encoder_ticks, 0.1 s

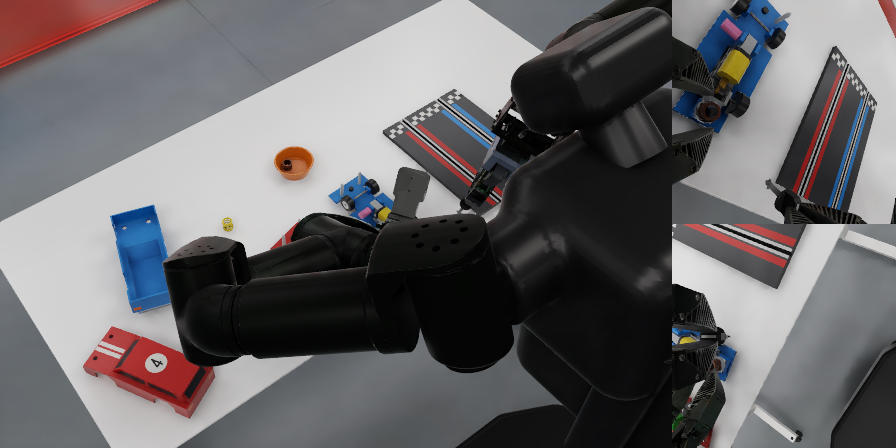R joints -99 -60 122 -137 57 -27 53, 312 -133 122, 29 17 -94, -51 86 0, 7. L joints -68 43 -110 -119 73 19 33, 353 -42 46, 43 -57 -70, -82 -57 -3, 32. Camera -280 566 1170, 51 -36 -78, -59 -81 -1
923,1361,3433,492,2695,1737,2647,7,1278,2532,794,692,2879,2264,2424,32

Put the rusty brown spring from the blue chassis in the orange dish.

923,1361,3433,492,2695,1737,2647,0,1289,2519,794,710,2871,2253,2427,33
